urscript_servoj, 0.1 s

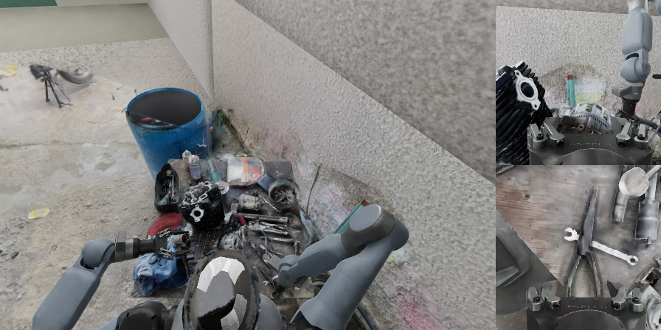R joints -119 -57 47 135 113 -23 25, 230 -198 14, 0 1 -100, 81 -58 0, 74. L joints 127 -30 -91 -125 -64 7 63, 291 194 309, 33 -91 -24, -94 -35 3, 77. Camera -77 -37 1197, 66 3 -75, 9 -100 3
servoj([-2.0732, -1.0015, 0.8121, 2.3493, 1.9799, -0.3984, 0.4288]) # right
rq_move(72) # right
servoj([2.2111, -0.5241, -1.5951, -2.1804, -1.1188, 0.1231, 1.0936]) # left
rq_move(64) # left

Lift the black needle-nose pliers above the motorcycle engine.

servoj([-2.0756, -1.0216, 0.7972, 2.3445, 1.9791, -0.3734, 0.4208]) # right
rq_move(174) # right
rq_move(66) # left
